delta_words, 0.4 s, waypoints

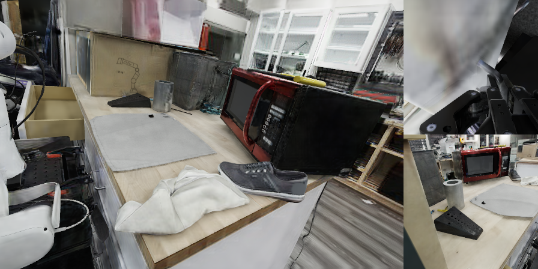R -906 427 994, -4 56 83, -63 63 -45, 11. Camera 310, 7 37 93, 98 -18 0

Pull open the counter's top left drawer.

R right 4 away 1 tipright 1 open 17
